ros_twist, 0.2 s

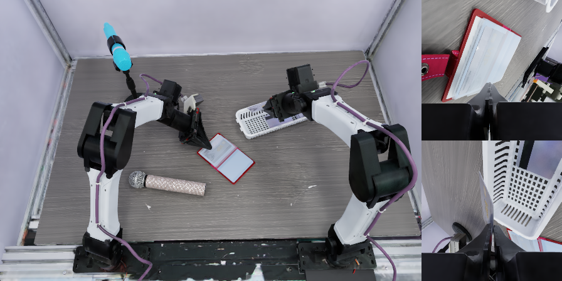R 424 -149 109, 55 20 -81, -75 -30 -59, 2. L 337 39 40, -9 -79 -61, -3 -61 79, 0. Camera -166 14 960, 49 2 -87, -1 -100 -2

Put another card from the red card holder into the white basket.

right_twist: {linear: {x: -0.001, y: 0.001, z: -0.002}, angular: {x: 0.00, y: 0.00, z: 0.00}}
right_gripper: {position: 0.000}
left_twist: {linear: {x: -0.004, y: -0.004, z: 0.006}, angular: {x: -0.03, y: 0.01, z: 0.00}}
left_gripper: {position: 0.000}
